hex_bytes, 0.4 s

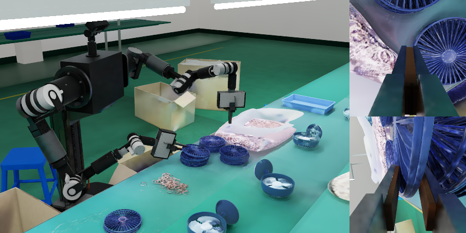R 47 805 1736, 85 35 40, -32 94 -14, 14. L 296 701 1845, 0 100 0, -99 0 -11, 0. Camera 879, 0 34 94, 100 0 0

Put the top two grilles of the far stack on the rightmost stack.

8008837757548127ECBB47A37EF8A880180081CFFF
